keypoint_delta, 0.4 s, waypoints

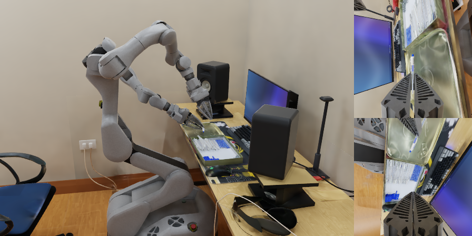R 185 647 1776, 46 84 -29, 84 -31 44, 0. L 153 777 1962, 86 51 -5, -51 86 -1, 8. Camera 823, 0 34 94, 100 0 0

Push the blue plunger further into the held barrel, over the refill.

R500500500500500500500500500 L516492501477525501475542500
